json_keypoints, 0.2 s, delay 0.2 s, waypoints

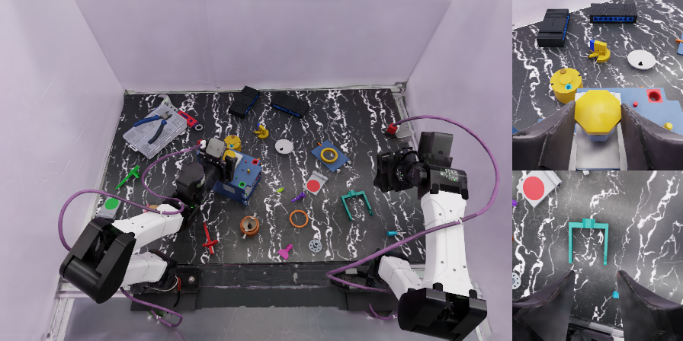R 228 -314 203, 61 17 -77, 26 -97 -1, 41. L 332 122 165, 89 -45 -12, -45 -89 -1, 40. Camera -178 29 962, 50 1 -87, -1 -100 -1
{"right": {"points": [154.9, -334.7, 295.9, 220.4, -284.3, 203.7, 236.1, -343.6, 202.8]}, "left": {"points": [225.2, 175.3, 179.2, 318.2, 95.1, 164.8, 345.2, 148.7, 165.5]}}

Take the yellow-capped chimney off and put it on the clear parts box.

{"right": {"points": [154.7, -334.3, 295.9, 220.7, -284.1, 203.8, 236.5, -343.9, 203.3]}, "left": {"points": [232.2, 171.3, 184.9, 334.1, 108.9, 169.9, 343.1, 126.8, 170.0]}}
